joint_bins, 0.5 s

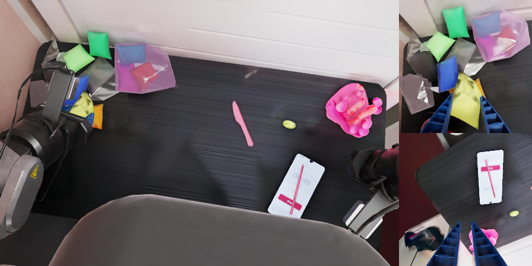R joints -37 -80 61 -118 115 -63 -11, 270 -292 132, 2 4 -100, 44 90 4, 16. L joints 14 20 -6 -110 -159 -50 -86, 327 262 54, 58 -10 -81, -15 -99 1, 41. Camera 140 -14 941, 20 3 -98, 16 -99 0

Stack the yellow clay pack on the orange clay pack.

128 128 128 128 128 128 128 45 125 134 120 139 127 139 120 0
